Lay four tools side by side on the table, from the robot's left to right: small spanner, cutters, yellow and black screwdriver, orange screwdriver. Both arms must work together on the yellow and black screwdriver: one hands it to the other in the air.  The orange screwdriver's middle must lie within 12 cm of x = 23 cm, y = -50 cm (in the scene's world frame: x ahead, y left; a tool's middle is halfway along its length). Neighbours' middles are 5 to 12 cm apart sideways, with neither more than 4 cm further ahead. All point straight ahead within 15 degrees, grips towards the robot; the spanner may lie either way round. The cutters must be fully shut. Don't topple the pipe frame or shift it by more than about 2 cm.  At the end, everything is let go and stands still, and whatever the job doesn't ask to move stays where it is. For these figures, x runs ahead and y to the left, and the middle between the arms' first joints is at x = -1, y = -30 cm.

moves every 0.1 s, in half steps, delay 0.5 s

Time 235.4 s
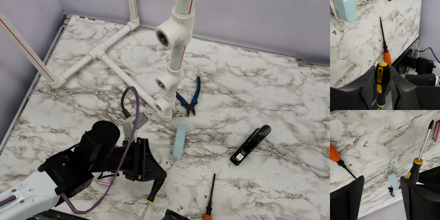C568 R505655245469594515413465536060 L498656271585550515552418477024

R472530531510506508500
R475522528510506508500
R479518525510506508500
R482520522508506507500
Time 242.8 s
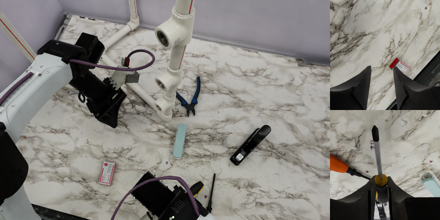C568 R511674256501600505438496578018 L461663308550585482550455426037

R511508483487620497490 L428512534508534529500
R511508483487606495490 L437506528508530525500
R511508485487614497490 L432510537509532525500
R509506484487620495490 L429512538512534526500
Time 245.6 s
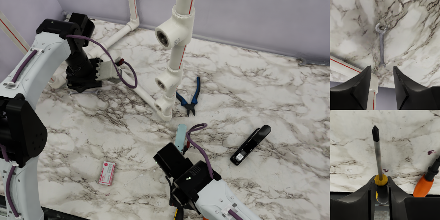C568 R511682253498600502599503484018 L430674340505600499506498400037

R517522482488502492538
R517522482488502492506
R515520482488502492500
R513514487490502494500
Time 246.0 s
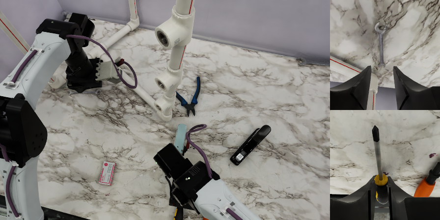C568 R511684253497600502599503484022 L430674340505600499506498400037

R510504490495502497500
R507498494
R505496495
R502496498
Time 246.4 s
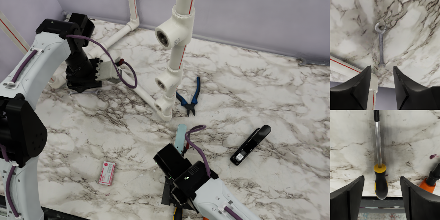C568 R512685252499600500599501483060 L430674340505600499506498400037

R502496498
R500496500
R500496500
R500496500
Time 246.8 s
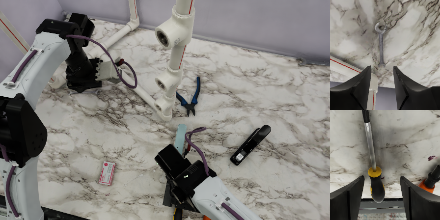C568 R513687251500600497598499482060 L430674340505600499506498400037

R500496500
R500496500
R500496500
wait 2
R498496502
R498496502
R497496505
R497496505
R497498503
R498500502
hold
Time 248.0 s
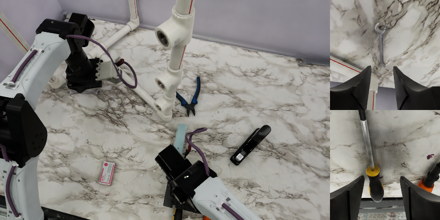C568 R513687250501600497598499482060 L430674340505600499506498400037

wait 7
R499474504 L498512502
R501448506 L495524505500502500500
R511430524504498499529 L493534506
R518418545506496501529 L492536510
R526428554506494501521 L494534511
R538446563507492496500 L496532511
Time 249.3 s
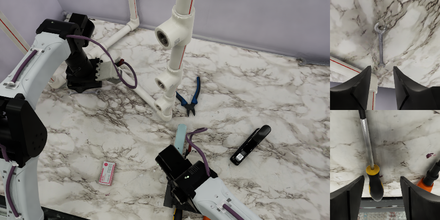C568 R513686250501600497598499482060 L430674339505600498506498400037

R545458566507488496500 L498532511
R547464576509486496500 L500536508
R536476562507488496500 L499530506
R535482566507488496500 L499530504
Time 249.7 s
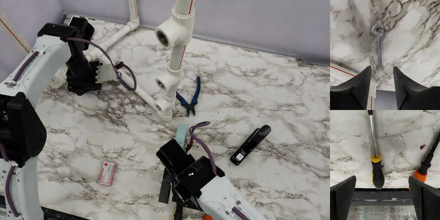C568 R514676255499600501598501482088 L428678339505600498507497400037

R531488567505486495500 L499530504
R536488582507484496500 L498530502
R530496571505488495500 L500528502
R530500571505486495500 L500530502
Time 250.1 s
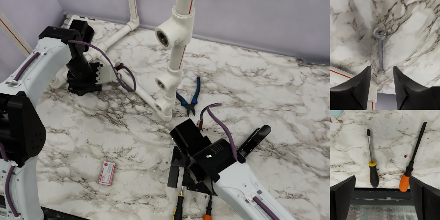C568 R520670264498600506599502484088 L428680340505600499506498400037

R526502574505486497500 L500530502
R528498588510484498500 L500530500
R525502574508488498500 L500530500
R519504578510486498500 L500530500
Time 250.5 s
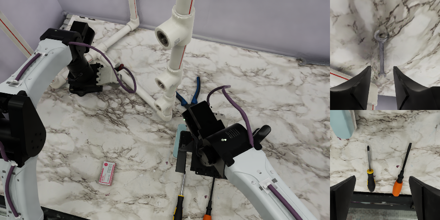C568 R524666274498599512599504488088 L428682340505600499506499400037

R513508585510484500500 L500528500
R512508602515482501500 L500530500
R515510585513486501500 L500530498494504501500
R509514586513486501500 L500530500496504501500
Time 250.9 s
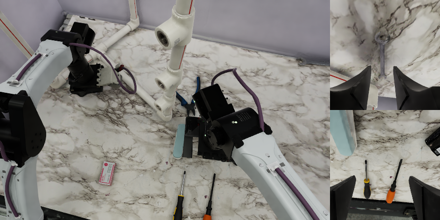C568 R529664286498598517600504493088 L428683340505600500506499400037

R498516595515484505500 L500532500496504501500
R490516615520482506500 L500534500
R492522594516486507500 L500530500494504501500
R487528591518484506500 L500528500
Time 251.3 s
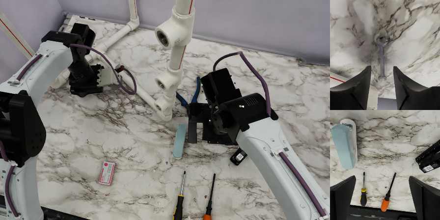C568 R531663295497597522600504499088 L428683340505600500506500400037

R477530593520484508500 L500528498
R469530611525480511500 L500528500
R472528598521484510500 L500526500
R469534591521484510500 L500526500
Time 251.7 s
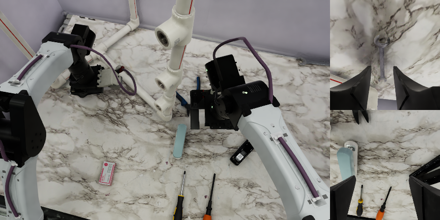C568 R532663308495595529600504505088 L428684340505600500506500400037

R467536583521486510500 L500520500
R461534582521486510500 L500514502
R460534580521486510500 L500514500
R462530572519488510500 L500514500
